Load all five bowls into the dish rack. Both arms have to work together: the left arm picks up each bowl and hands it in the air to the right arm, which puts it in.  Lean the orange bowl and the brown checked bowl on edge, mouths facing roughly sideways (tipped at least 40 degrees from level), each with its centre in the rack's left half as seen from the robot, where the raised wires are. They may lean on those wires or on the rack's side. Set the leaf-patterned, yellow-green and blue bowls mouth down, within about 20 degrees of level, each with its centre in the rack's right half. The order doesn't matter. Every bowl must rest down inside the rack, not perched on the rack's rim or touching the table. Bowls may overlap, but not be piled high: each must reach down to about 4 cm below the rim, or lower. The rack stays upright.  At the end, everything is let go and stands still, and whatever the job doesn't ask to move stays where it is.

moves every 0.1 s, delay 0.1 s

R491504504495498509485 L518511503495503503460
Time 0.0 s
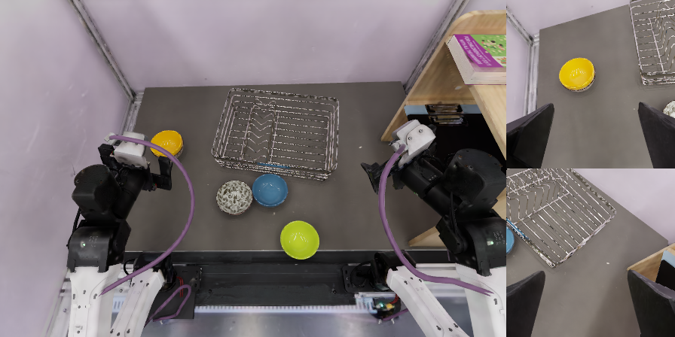C560 R563629337459526588581465548089 L430638341510522597597518485089

R482509508490497518485 L536522505490505507460
R474513511485495526490 L551532507486507509460
R470513514483494531500 L546537507484501511484
R469508514483494533500 L536536506485496512490
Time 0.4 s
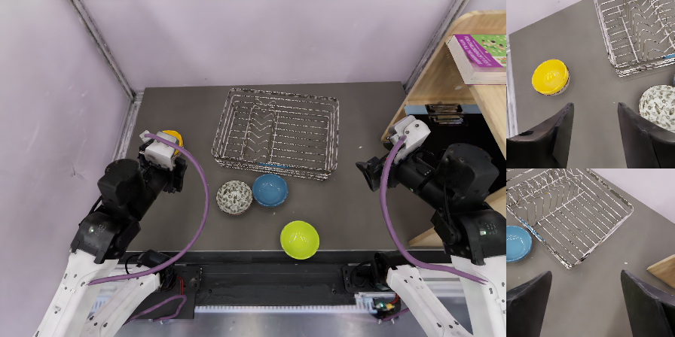C560 R559633338453530583582482553075 L447645342525534591592522466041

R468504513485494535500 L534532504487495512500
R466501512486494535500 L537527500488496511500
R466500512486494536500 L540520499490498509500
R467497513486495536500 L542517494490499508500
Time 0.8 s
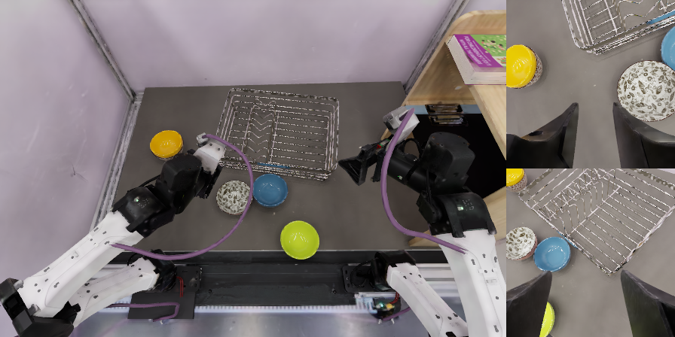C560 R550640342441531574580518557075 L462661342521556580585530456035

R467496513486494536500 L543517490490500507500
R467495513487494535500 L543517483489500507500
R467494512488494535500 L542520478489501507500
R467493512488494535500 L541521473488501508500
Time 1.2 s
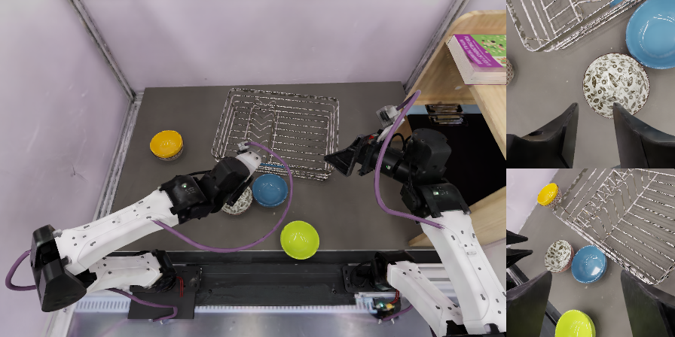C560 R542646347430525567568552551075 L478671337519569570577533446035

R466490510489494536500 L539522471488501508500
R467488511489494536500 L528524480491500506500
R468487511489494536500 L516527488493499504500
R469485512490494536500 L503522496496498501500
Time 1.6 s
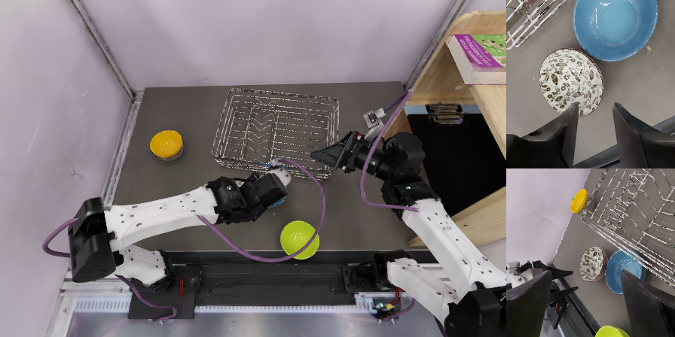C560 R533652351422515561546579540075 L490681329515579559570533437035

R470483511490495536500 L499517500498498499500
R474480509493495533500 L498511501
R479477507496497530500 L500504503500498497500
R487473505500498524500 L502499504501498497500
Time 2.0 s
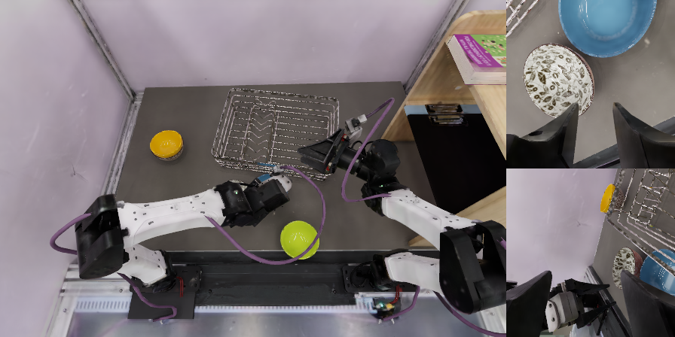C560 R523657354417503556519595524075 L490687327513581557570533436035

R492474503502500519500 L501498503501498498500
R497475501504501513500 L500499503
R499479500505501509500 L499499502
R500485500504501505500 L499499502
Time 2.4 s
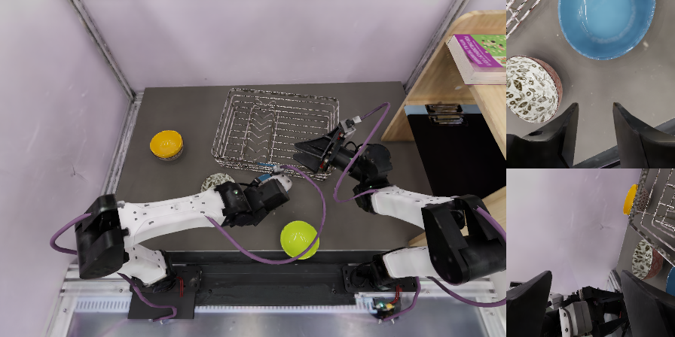C560 R520653355417492554504598521075 L490687328514581557570532437035

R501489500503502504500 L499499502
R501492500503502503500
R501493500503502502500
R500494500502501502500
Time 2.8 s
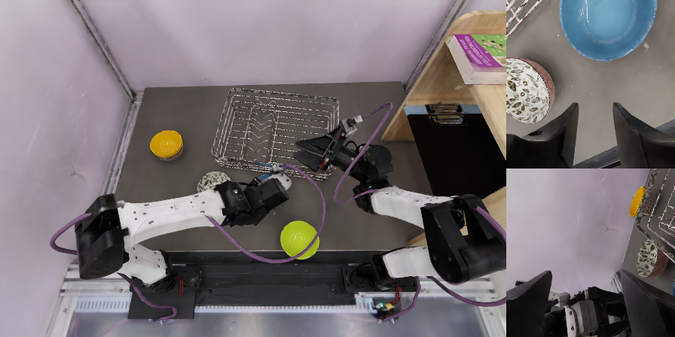C560 R520651355417488555501597523075 L490687328514581557571532438035

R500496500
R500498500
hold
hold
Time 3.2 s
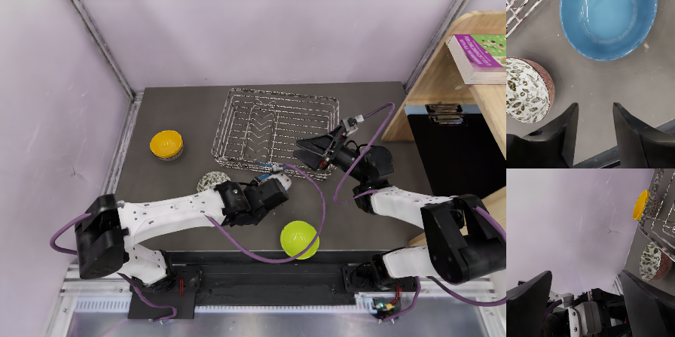C560 R520650355418486555500597524075 L490687328514581557571532438035

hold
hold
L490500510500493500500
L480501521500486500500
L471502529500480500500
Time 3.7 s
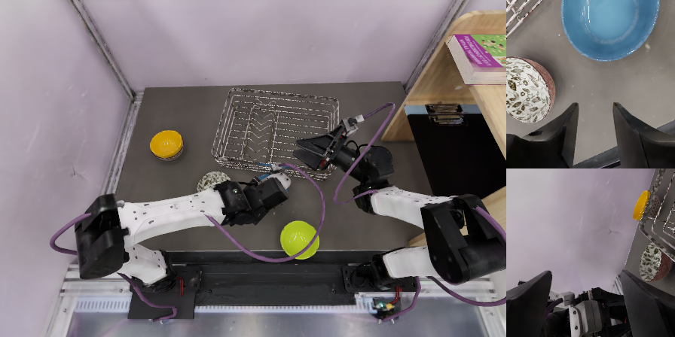C560 R520650355418486555500597524075 L489687329512581557573531440035

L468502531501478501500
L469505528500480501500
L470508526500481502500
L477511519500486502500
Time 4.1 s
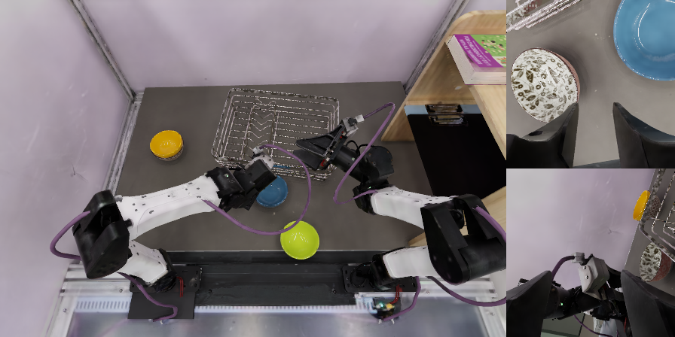C560 R520650355418486555500597524075 L480688339500580559585531458035

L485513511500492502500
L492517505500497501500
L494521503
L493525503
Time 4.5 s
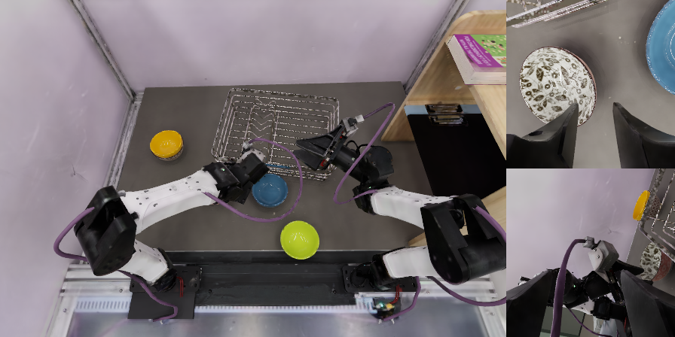C560 R520650356418486555500597524075 L474691343494581559589532466035

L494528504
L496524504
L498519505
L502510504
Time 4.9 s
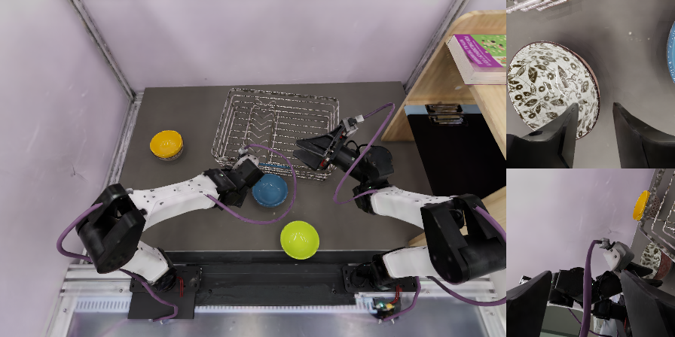C560 R520650356418486555500597524075 L471699343492581558589532469035

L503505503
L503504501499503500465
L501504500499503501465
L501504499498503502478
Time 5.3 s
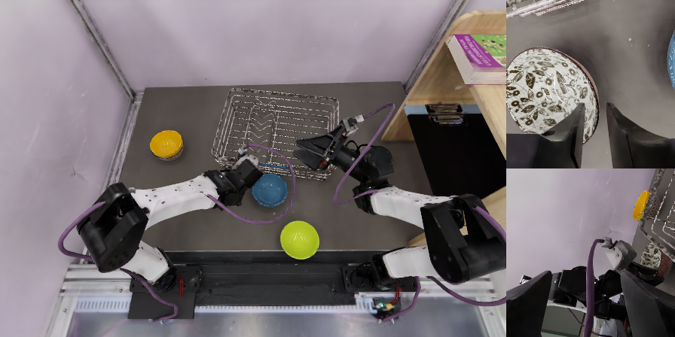C560 R520650356418486555500597524075 L472700345493580560590531469013

L500504498498502502500
L500504498498502502500
L500504498
L500488492498501500496
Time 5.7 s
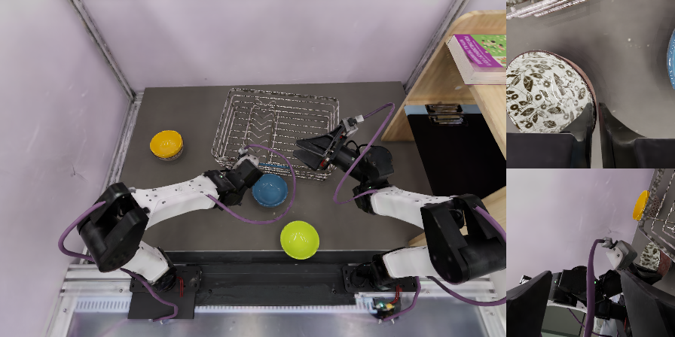C560 R520650356418486555500597524075 L472700345493580560589532468005

L501473486498501499496
L506458480497499489496
L513443478497497479496
L521434481498494469496
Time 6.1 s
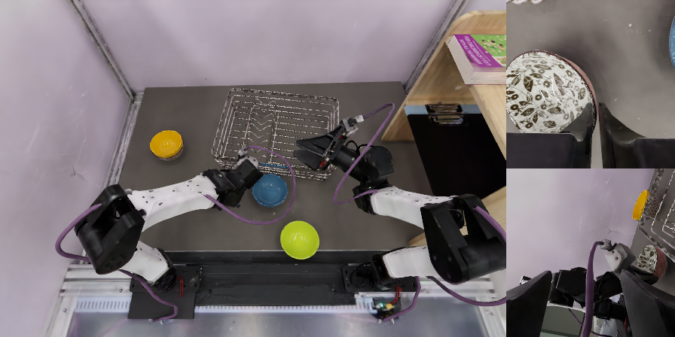C560 R520650356418486555500597524075 L471697341494583556589529466005

L525434483497493464496
L525442487495493463496
L524447490493493463496
L525447498493493462496
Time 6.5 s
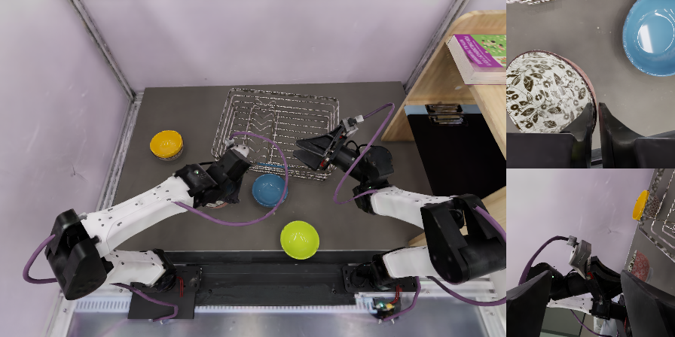C560 R520650356418486555500597524075 L476682337516583554596500471005

L529443503495493460496
L532439509496494458496
L535435512497494457496
L538431518499495455496
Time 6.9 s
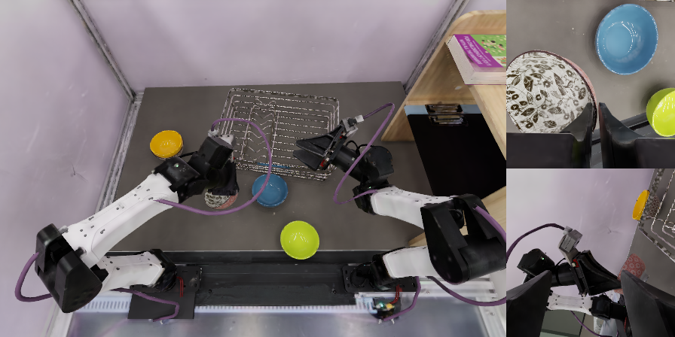C560 R520650355418486555500597524075 L480674337534581548594470483005

L539426521501495454496
L540423524502495453496
L539420525502495452496
L539417527503496452496
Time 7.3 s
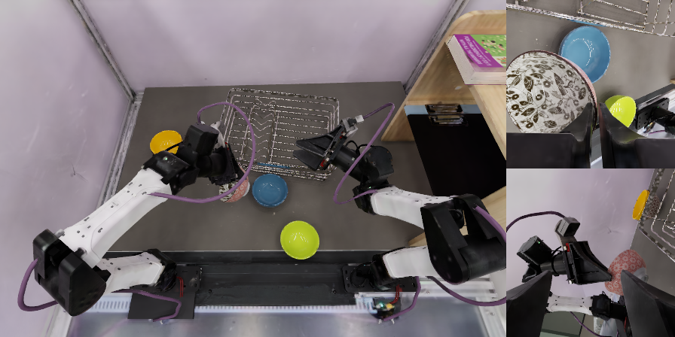C560 R520650355418486555500597524075 L486665343553570548581441496005

L538417528503496452496
L535423525503497456496
L531429521504499460496
L525438514505500468496
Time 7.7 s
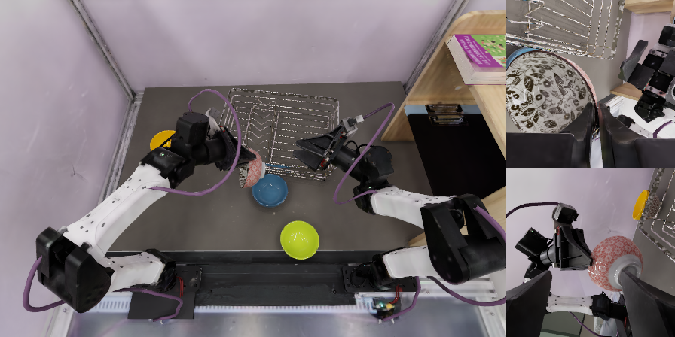C560 R520650355418486555500597524075 L493653351569551552556418506005

L519446509505501474496
L514456503505502481496
L510463500506503485496
L508467498506503488496
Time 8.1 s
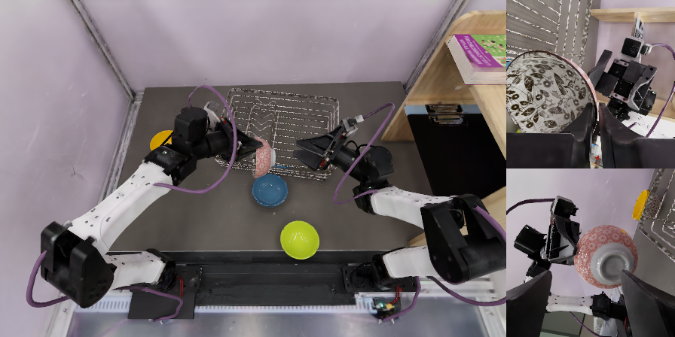C560 R520650355418486555500597524075 L497646355574539554542410509005

L507469498507504489496
L506470498507504490496
L506471497507504491496
L505474498506503492496
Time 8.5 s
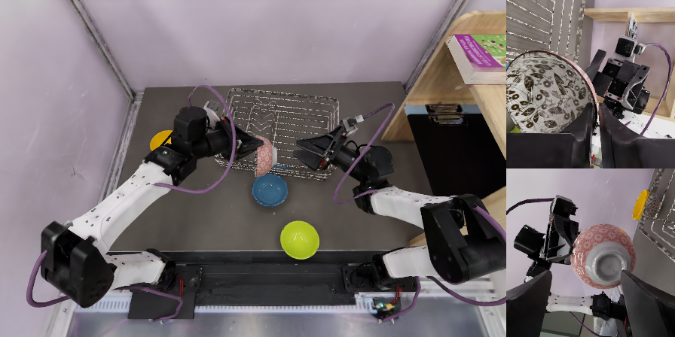C560 R520650355418486555500597524075 L498645355576536554538408508005

L504478498506502494496
L502482499505501496496
L500486499504500497496
L499489499503500499496
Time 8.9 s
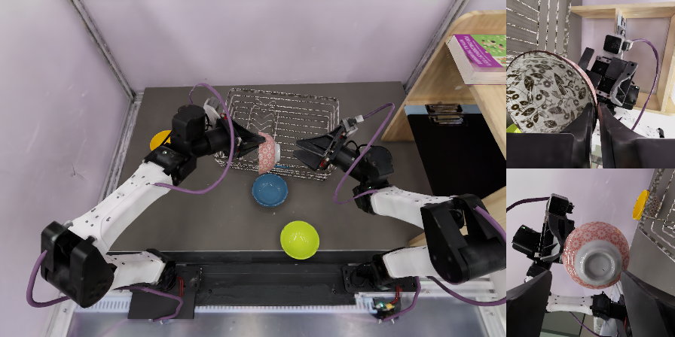C560 R520650355418486555500597524075 L499641355579531553534406505005

L499492499
L499495500
L500497501
L500498501
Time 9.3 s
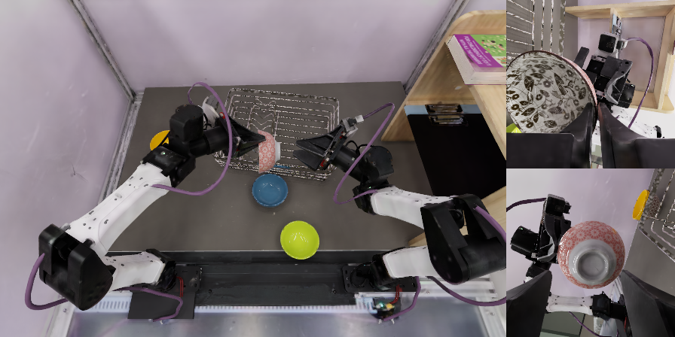C560 R520650355418486555500597524075 L499639355579529554532405503005

L500498501
hold
hold
hold
L500503500
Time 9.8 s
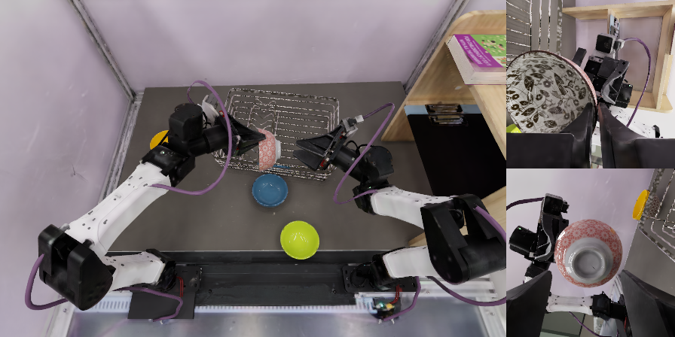C560 R520650355418486555500597524075 L499638355579528554532405502005

L500504500
L500504500
L500503500
L500502501
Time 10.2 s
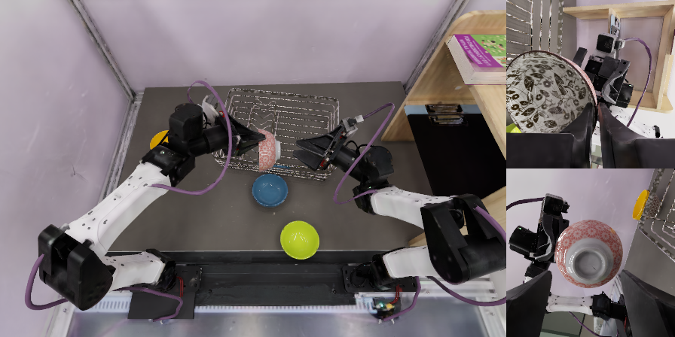C560 R520650355418486555500597524075 L499638355579529554532405503005

L499502501
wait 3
R492502499500499501500
R485504499
R481505499501498502500
R487500501502500502500
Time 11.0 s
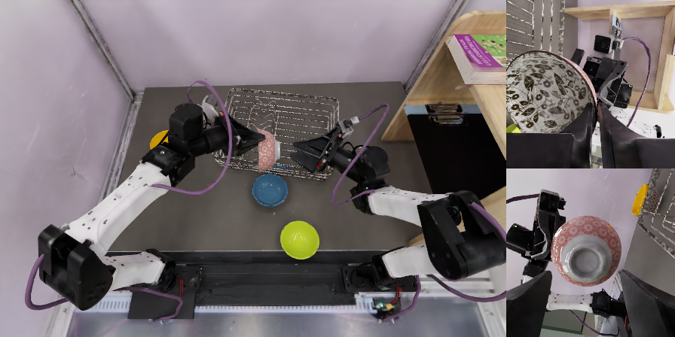C560 R517653354416488553500598521075 L499638355579529554533406503005

R492493504504502503500
R493487504505503503500
R492486504505503503500
R491487505505503502500
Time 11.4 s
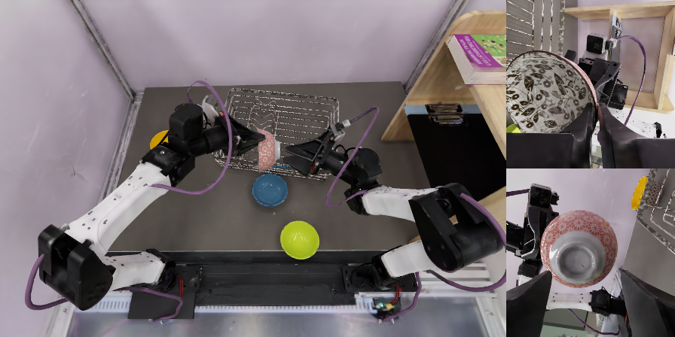C560 R513655353415489552499598520075 L499638355579529554533406503005

R492487506505503502500
R492487507505503502500
R492486508505503502500
R495485509506503502500
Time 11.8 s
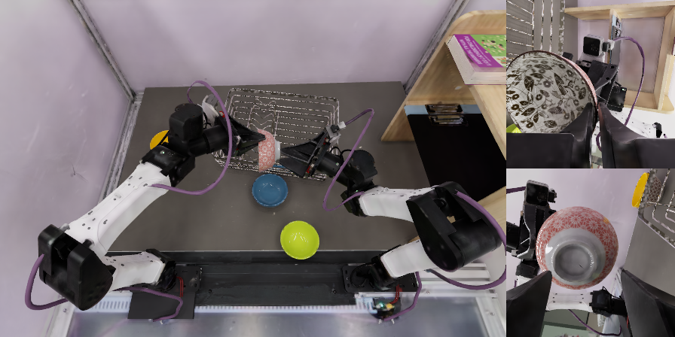C560 R510656353415489552499598519075 L499638355579529554533406503005

R498484509506503502500
R500484508506503502500
R500484508506503502500
R500484507506503502500
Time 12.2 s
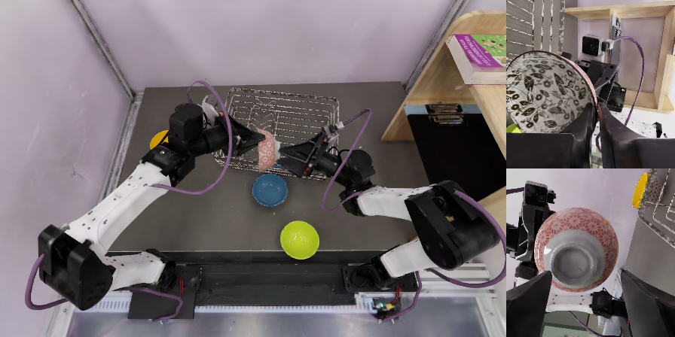C560 R510656353415489552499598519075 L499638355579529554533406503005

R500484507506502502500
R500486506506502502500
R500490503505501501500
R500495501503501500500
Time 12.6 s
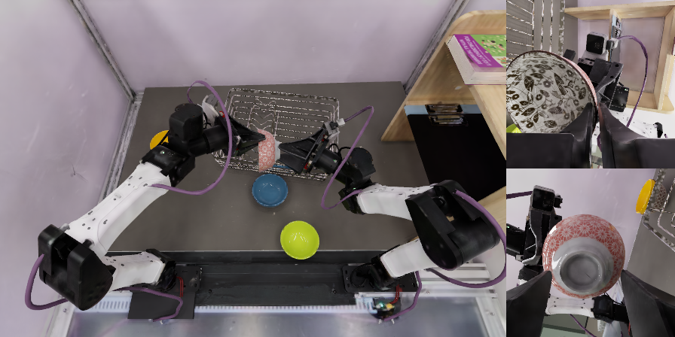C560 R509653355416486553498598522075 L499638355579529554533406503005

hold
hold
hold
hold
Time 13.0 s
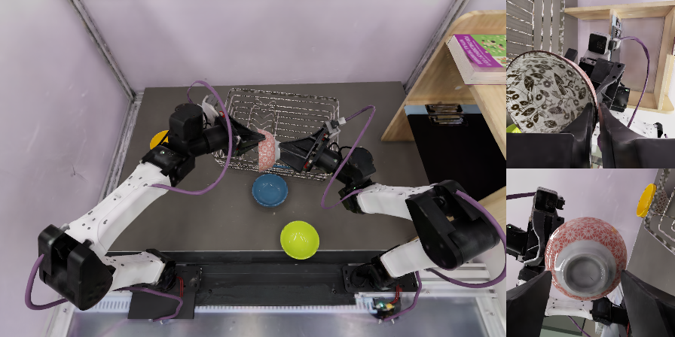C560 R509652355417485554498597524075 L499638355579529554533406503005

R500499499500500500460
R500499500500500500460
R500499500500500500460
R500499500500500501460
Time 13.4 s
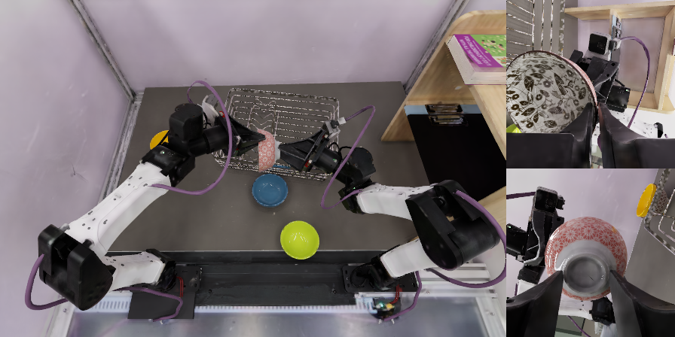C560 R509652355417485553498597524050 L499638355579529554533406502005

R500499500500500501460
R500499500500500501460
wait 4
L500500500500500499531
L500500500500500499531
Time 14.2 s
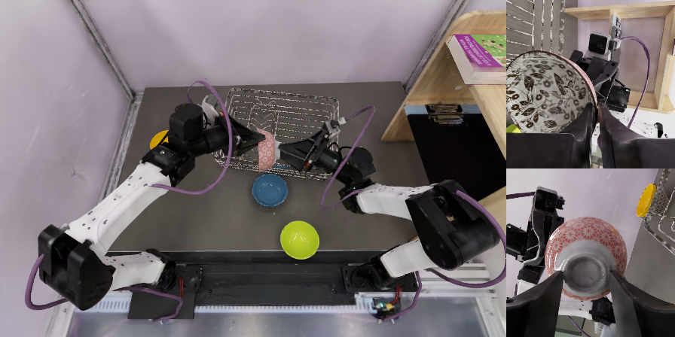C560 R509652355417486553498597524050 L499638355579529554533406502007

L500501500499500500526
R501498499 L500505498
R501497499 L500507498497500501500
R501497499 L499506498
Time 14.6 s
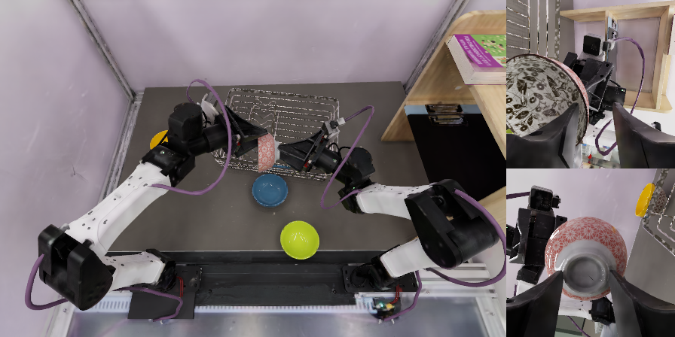C560 R509653355417486554499597523050 L499637355579526555532405500035

R501497499 L499506498
R508500500501500500490 L486502498
R514503501500500499490 L472497498
R515506509501499488490 L465500489502505508500
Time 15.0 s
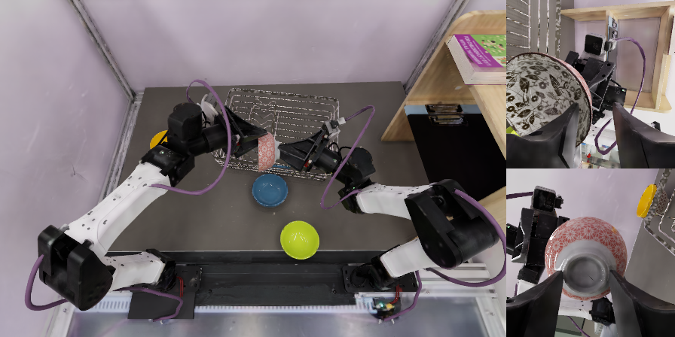C560 R509652355417485553498597524050 L498637355579527555531405502035

R515508517501499477490 L467506477507510514500
R511507523501498468490 L482517466511517522500
R507503524503496464490 L492523462514521526500
R507510522501496461490 L502528467516522529500
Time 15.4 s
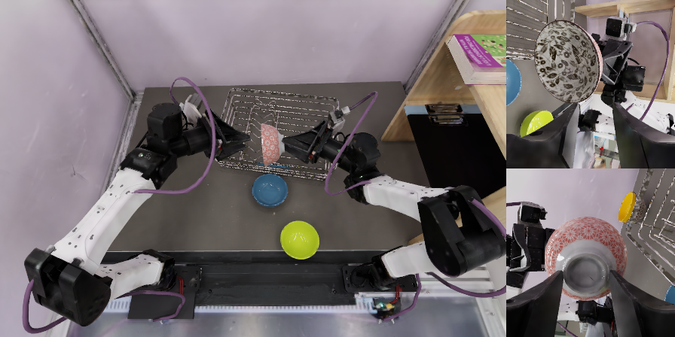C560 R513651362417497555514595527050 L488638351579533552541409495035

R509524520497496458490 L508533472517522530500
R512531518494497456490 L514536477518522530500
R514533519494498456490 L514539485518520531500
R515537519493498455490 L515542492519518532500
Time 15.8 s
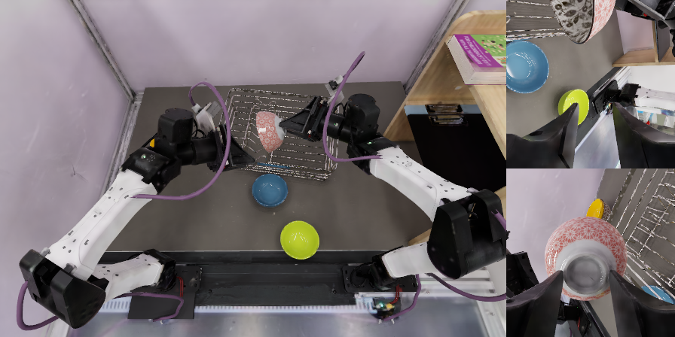C560 R513647372419521555544583534050 L491646340580546540558424471035

R516538516493498455490 L517543495519517532500
R515534513493497456490 L518542498520517532500
R516528510494496457490 L518541500520517532500
R518524511495496457490 L518540503521517531500
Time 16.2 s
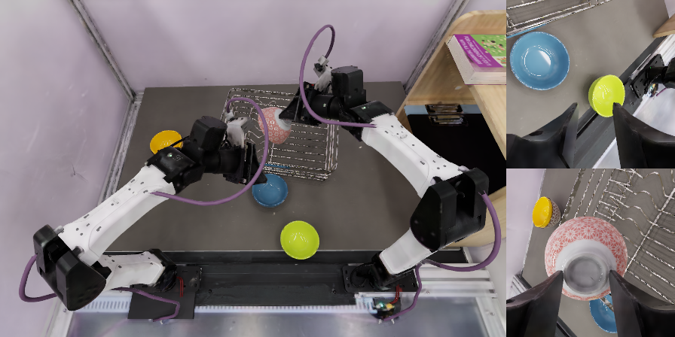C560 R515652384435550557573560532050 L499658335572562532568448448035

R520521511495497457490 L518540503521517531500
R521521511495497457490 L518539503521517531500
R522521509495497456490 L519538503521517531500
R523527505494497461490 L518538504521517531500
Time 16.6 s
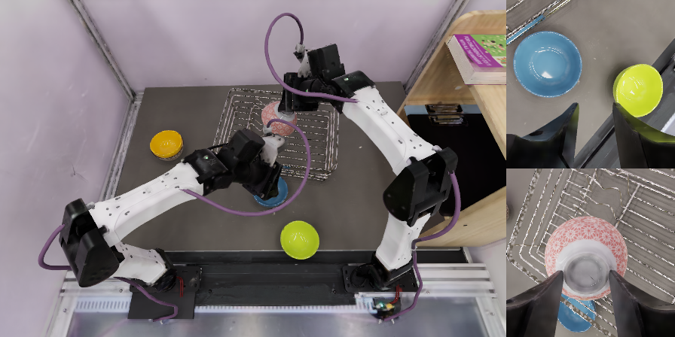C560 R516653393456568558590530533050 L507670332560574529565476428035

R524531500493498465490 L518539504521517531500
R524532492492498474490 L511540507518513526500
R521528489493498482490 L506541510516510521500
R517517488495498488490 L499533512512505513500
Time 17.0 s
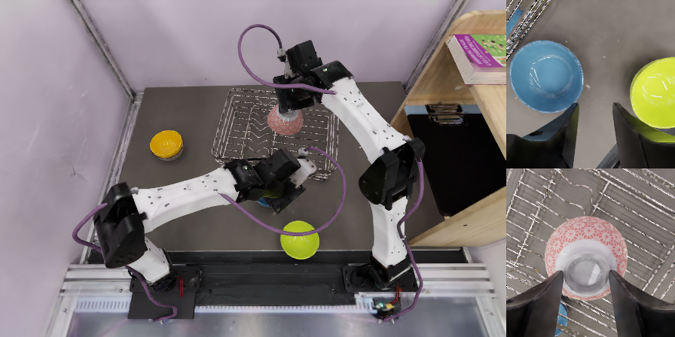C560 R518661398476578557594505533050 L514682330545583532553503415035

R512510488496498492490 L498526513509503508500
R509505489496497494490 L496519510506501505500
R508502489497497496490 L498513508504501504500
R507502489497497496490 L498511507503501504500
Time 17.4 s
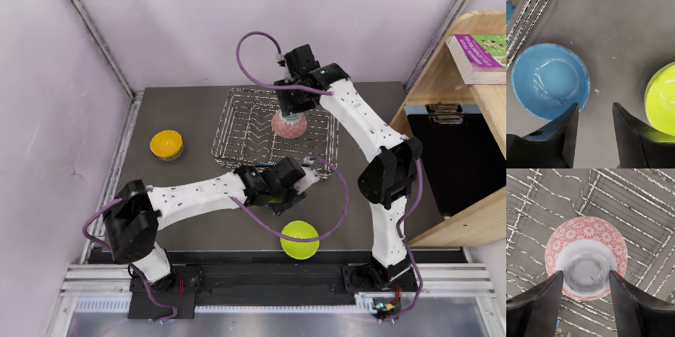C560 R520663397480580556595501532050 L513688331542584535550511414035

R507502489496497496490 L498510506503500504500
R506500489497498497490 L497511504503500504500
R505499491497498498490 L497511504502500505500
R504497492 L496510503502500504500
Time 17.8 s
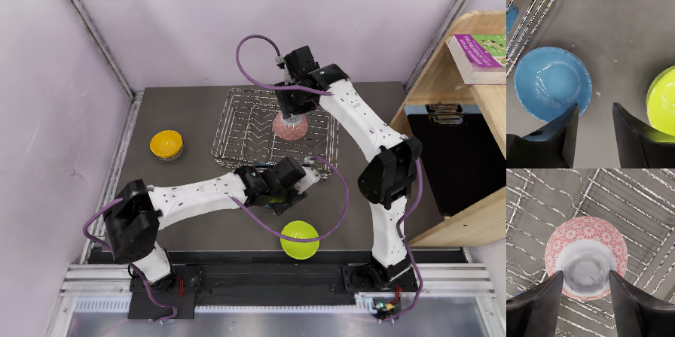C560 R521665396481582554594499534050 L514688332542583537550513414035

R503496494 L497507503501500503500
R502495496 L498502501
R501494498
R500494499
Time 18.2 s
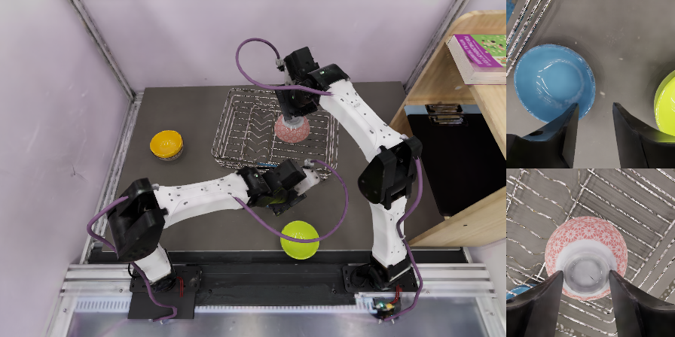C560 R522666395482583552594498535050 L513690333539584538549516414035

R499494500
R499497501
hold
R499502501
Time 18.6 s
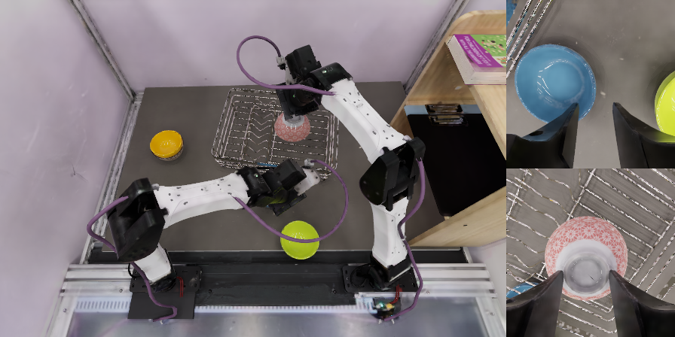C560 R522664394481583553594499535050 L513690333539584538549516414035

R499502501
R499502501
R500502502
R500502502
R500502502
R499502501
R499501501
R499502501
R500502502
R500502501
R499519505501501500490 L500513503
R498537508502501500490 L500527507
R499550507 L500535508
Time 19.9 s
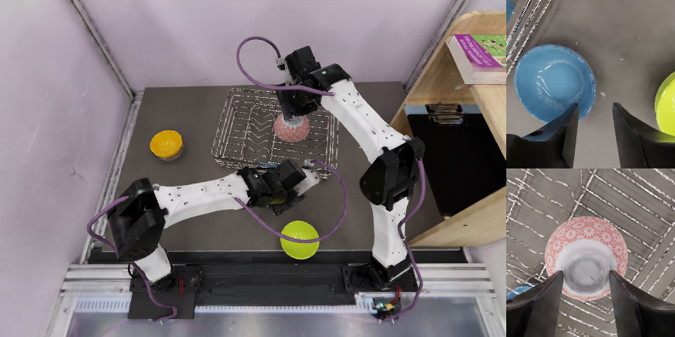C560 R522667394481583552593499536050 L513692333539584538549516414035

R498547508503501501490 L501537509
R496530511507500503490 L503525508
R494517515509500504490 L505513507
R494508514509500504490 L507503505501501497500
